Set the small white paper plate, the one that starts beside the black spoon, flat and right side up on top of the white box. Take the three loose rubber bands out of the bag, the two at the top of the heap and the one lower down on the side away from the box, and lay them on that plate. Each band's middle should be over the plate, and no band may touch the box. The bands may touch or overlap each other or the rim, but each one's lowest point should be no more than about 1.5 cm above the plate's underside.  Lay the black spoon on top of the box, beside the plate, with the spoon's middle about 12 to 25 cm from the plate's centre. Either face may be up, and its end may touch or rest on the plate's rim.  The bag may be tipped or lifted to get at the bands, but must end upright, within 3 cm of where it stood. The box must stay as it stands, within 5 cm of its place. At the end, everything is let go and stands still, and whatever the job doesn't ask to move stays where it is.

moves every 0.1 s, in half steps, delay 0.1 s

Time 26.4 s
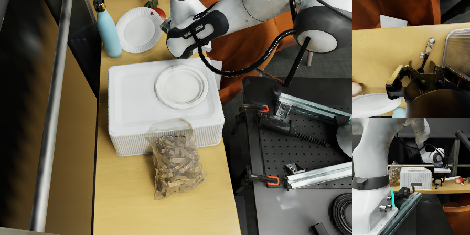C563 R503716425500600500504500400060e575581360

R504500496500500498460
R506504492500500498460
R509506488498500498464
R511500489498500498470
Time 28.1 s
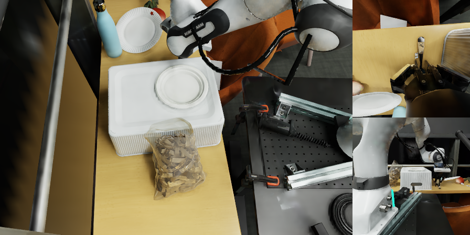C563 R504715424500600499504499400031e575580360

hold
hold
R500468508
R499436512
R497392516
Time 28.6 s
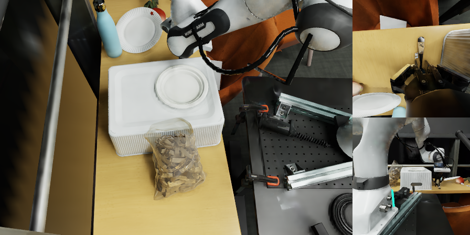C563 R504714424500600499504499400031e576579360

R495356522
R497328524
R501318522
R505316520
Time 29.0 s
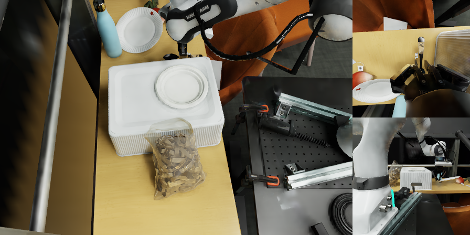C563 R503698425499600498505498400031e580571359

R507320518506502496490
R500332494506490496490
R492344470506476498490
R481378449506464498490
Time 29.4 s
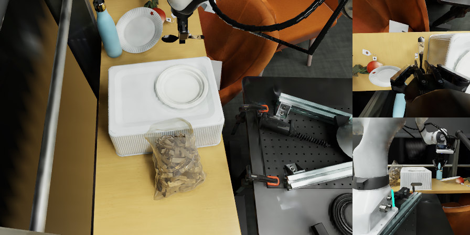C563 R502673425500600497509497400031e587559356

R473408440506454498490
R465444436506450498490
R459468438506448498490
R455482440506448500490
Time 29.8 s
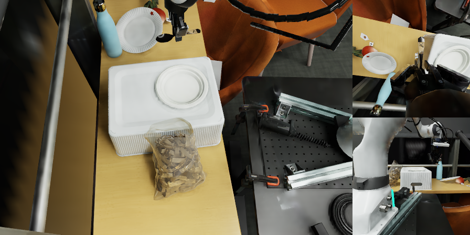C563 R497661413500600497531497405031e591553352

R451486441506446500490
R464484470506462500490
R459482472508462502490
R452480469508458502490
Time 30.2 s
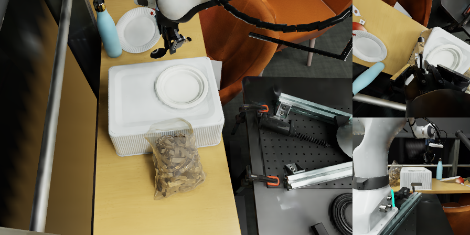C563 R492662401501600497554497416031e590553349

R457480482508468502490
R447480473508464502490
R442482467508460502490
R449482483508468502490
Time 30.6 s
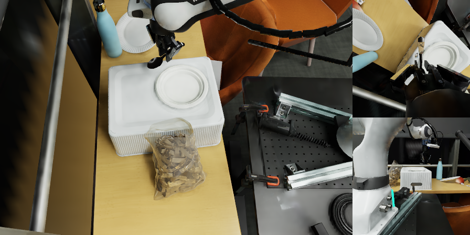C563 R488662392501600497569497428031e589554348

R443486477508464502490
R437490471508458502490
R447492485508468500490
R441492477508466500490
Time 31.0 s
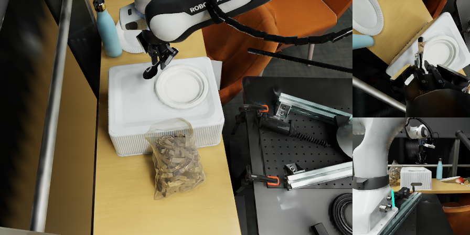C563 R483662384501600497582498442031e588554346

R435494471508460500490
R443492483506468502490
R437494477506464502490
R435498473508460502490
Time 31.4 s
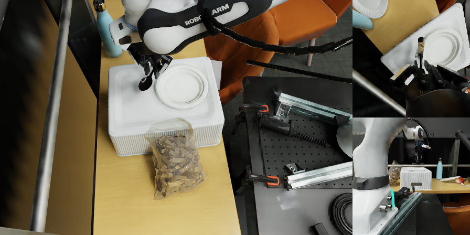C563 R479663376501600497590498457031e586556345

R432512468508460502490
R434522468508466502490
R441524483508476500490
R448526497508486502490
